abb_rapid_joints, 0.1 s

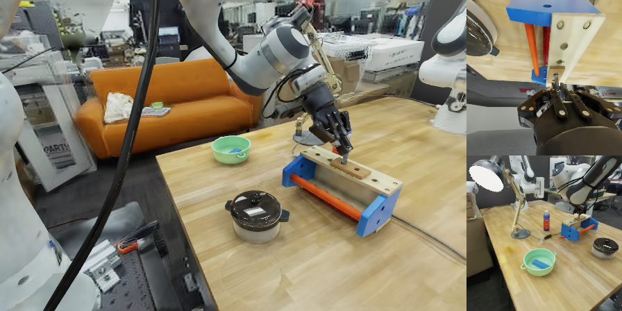R joints 42 44 -39 -100 -21 129 112, 661 -38 173, 5 -67 -74, 100 5 2, 18. Camera 160 -330 457, 45 75 -49, 84 -54 -5
MoveAbsJ [42.4,44.1,-39.1,-99.9,-21.0,129.4,111.7], vmax, fine, tool0;
g_MoveTo 18.4;

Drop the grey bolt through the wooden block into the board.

MoveAbsJ [42.3,44.4,-38.9,-99.6,-21.0,129.7,111.7], vmax, fine, tool0;
g_MoveTo 0.0;
